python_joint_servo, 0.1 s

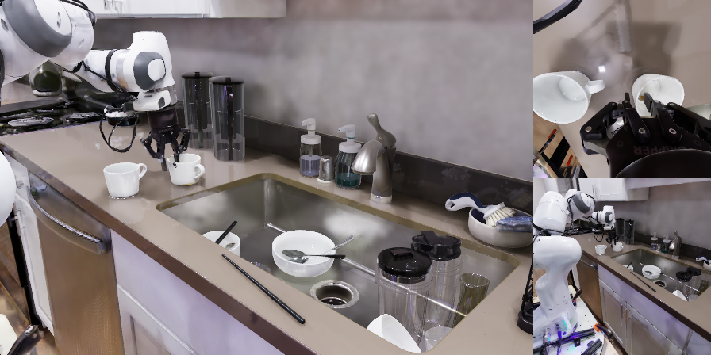R joints 60 55 -31 -65 23 117 130, 606 494 59, 9 -1 -100, 98 -15 9, 34. Camera 17 -544 436, 63 70 -34, 74 -67 0
arm.servo_j([1.039, 0.957, -0.550, -1.127, 0.405, 2.041, 2.277])
arm.gripper.move(0.034)

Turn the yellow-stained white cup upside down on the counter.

arm.servo_j([1.040, 0.954, -0.552, -1.125, 0.401, 2.038, 2.273])
